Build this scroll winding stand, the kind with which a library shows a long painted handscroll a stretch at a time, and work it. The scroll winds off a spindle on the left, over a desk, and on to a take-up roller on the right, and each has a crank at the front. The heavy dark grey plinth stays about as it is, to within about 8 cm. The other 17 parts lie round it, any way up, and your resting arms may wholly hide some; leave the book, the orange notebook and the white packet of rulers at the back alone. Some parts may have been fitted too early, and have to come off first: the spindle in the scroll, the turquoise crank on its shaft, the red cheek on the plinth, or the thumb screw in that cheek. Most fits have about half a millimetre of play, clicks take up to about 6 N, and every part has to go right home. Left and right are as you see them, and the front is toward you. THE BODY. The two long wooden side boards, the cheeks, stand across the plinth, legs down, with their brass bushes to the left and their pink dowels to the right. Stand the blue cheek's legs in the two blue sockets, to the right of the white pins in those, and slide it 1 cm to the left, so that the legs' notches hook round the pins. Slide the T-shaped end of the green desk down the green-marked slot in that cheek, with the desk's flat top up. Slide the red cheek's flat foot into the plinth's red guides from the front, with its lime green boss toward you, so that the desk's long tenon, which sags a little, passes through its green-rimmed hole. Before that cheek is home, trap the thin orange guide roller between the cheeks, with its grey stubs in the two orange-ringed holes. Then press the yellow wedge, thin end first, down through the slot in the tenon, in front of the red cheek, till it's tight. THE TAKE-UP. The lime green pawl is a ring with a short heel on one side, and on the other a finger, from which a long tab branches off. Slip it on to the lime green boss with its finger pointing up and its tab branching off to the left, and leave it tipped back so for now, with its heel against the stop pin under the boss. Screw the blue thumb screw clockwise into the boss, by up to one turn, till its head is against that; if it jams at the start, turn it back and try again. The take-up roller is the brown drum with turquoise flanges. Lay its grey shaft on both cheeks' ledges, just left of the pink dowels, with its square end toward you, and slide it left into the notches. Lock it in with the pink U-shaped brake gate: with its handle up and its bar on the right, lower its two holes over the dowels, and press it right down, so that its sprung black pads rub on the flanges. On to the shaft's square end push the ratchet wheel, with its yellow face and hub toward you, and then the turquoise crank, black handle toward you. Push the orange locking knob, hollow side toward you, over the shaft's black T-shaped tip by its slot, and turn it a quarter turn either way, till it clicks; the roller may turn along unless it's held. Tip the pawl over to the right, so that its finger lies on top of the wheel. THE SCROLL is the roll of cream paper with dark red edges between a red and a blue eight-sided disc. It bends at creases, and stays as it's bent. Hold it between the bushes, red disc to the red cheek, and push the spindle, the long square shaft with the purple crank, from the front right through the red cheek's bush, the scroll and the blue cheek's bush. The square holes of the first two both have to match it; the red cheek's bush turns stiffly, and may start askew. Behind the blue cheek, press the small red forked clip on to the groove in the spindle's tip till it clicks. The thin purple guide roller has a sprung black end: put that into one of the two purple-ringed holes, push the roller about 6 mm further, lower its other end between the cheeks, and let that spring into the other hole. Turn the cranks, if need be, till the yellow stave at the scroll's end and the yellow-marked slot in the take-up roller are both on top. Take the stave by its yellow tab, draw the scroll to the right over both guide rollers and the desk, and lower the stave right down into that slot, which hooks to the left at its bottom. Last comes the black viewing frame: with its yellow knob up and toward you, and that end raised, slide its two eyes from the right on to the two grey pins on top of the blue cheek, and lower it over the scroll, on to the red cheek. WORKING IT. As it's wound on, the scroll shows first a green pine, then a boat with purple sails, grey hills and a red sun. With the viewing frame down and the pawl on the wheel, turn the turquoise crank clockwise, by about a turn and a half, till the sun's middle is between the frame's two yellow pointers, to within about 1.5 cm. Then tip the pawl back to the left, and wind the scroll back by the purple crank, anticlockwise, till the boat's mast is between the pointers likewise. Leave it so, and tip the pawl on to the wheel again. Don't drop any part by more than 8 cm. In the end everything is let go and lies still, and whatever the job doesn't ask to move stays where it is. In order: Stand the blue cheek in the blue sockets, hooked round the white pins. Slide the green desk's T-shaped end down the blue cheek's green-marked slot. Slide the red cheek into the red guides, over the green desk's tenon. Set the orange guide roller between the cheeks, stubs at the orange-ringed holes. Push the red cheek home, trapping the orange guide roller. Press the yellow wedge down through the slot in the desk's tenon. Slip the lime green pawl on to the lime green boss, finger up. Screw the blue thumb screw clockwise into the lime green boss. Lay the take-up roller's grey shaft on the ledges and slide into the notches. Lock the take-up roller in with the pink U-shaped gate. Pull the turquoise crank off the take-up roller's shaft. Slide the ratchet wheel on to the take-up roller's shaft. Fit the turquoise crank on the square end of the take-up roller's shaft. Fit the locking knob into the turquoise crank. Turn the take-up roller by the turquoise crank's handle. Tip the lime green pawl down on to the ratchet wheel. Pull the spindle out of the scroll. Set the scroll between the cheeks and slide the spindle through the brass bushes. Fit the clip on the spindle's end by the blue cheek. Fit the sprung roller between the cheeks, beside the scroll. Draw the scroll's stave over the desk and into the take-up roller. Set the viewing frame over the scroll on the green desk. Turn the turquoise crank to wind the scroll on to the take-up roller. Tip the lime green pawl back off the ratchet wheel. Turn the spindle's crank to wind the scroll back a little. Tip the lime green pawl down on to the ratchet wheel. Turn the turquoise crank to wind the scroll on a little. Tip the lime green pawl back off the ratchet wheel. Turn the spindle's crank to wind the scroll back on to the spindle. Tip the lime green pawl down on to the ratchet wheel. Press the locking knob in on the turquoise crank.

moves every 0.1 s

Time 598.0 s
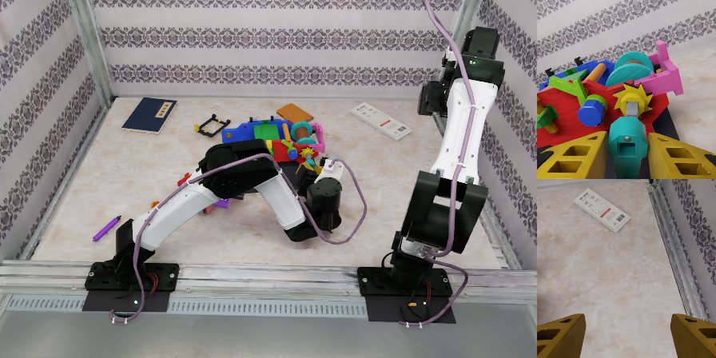C544 R592631444513571570598501481056 L524684457484498599592536516023

L502502502
L502502502
L502502502
L501501501
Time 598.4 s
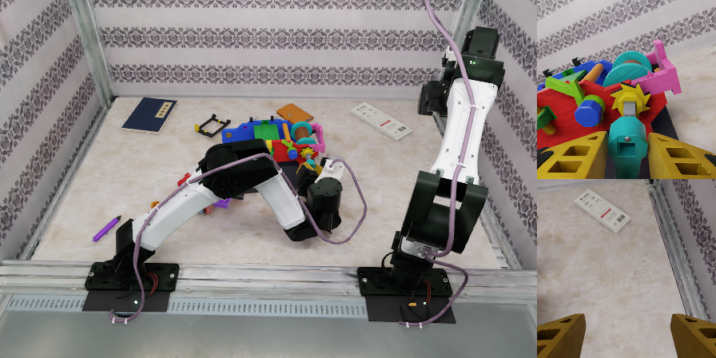C544 R592631444513570570598501481056 L525684458485498599591538515023

hold
hold
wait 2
L499499501501499499490
L499499502
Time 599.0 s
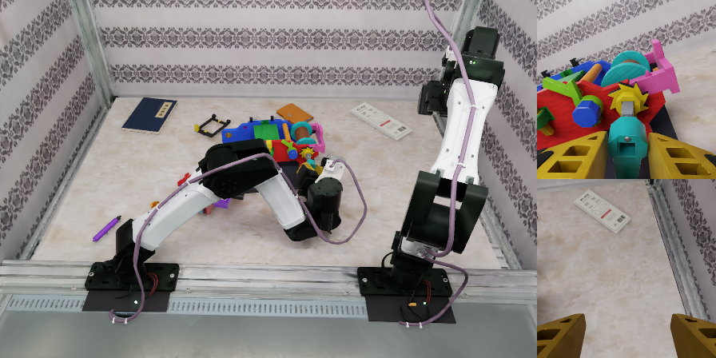C544 R592631444513570570598501481056 L525685458485498599591539514023

L498499503
L497498503
L497496505502499501490
L498497506503499503490
